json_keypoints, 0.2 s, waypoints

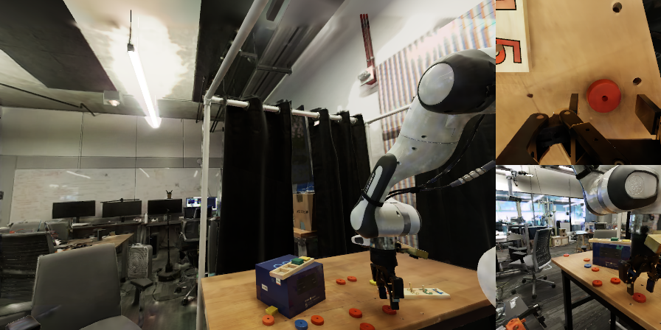R 412 -170 30, 0 1 -100, -87 49 0, 56. Camera -57 508 389, 90 -40 15, -40 -92 -5
{"arm": {"points": [411.8, -171.1, 150.0, 445.5, -188.9, 30.0, 379.1, -151.5, 30.1]}}

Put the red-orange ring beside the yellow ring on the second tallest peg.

{"arm": {"points": [413.5, -172.2, 135.0, 446.3, -191.6, 14.9, 379.3, -154.3, 15.1]}}
